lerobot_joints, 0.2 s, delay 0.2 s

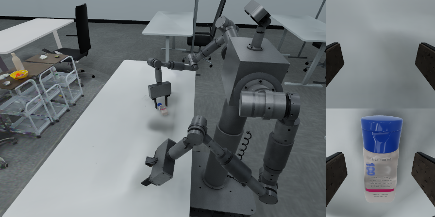R joints 130 -86 -103 -85 47 108 101, 395 -189 37, -10 16 -98, -86 -51 0, 67. L joints 94 113 -85 -137 6 95 -11, 364 426 155, 56 -4 -83, -3 -100 2, 78. Camera 247 849 833, 10 -78 -62, -99 -13 0
{"right_j1.pos": 129.7, "right_j2.pos": -86.5, "right_j3.pos": -103.3, "right_j4.pos": -84.9, "right_j5.pos": 47.1, "right_j6.pos": 107.8, "right_j7.pos": 100.7, "right_grip.pos": 86, "left_j1.pos": 94.1, "left_j2.pos": 113.0, "left_j3.pos": -85.2, "left_j4.pos": -136.7, "left_j5.pos": 6.1, "left_j6.pos": 94.7, "left_j7.pos": -11.1, "left_grip.pos": 100}

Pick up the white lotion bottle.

{"right_j1.pos": 128.6, "right_j2.pos": -86.6, "right_j3.pos": -103.8, "right_j4.pos": -84.2, "right_j5.pos": 46.9, "right_j6.pos": 105.8, "right_j7.pos": 99.9, "right_grip.pos": 67, "left_j1.pos": 94.1, "left_j2.pos": 113.0, "left_j3.pos": -85.2, "left_j4.pos": -136.7, "left_j5.pos": 6.1, "left_j6.pos": 94.7, "left_j7.pos": -11.1, "left_grip.pos": 100}
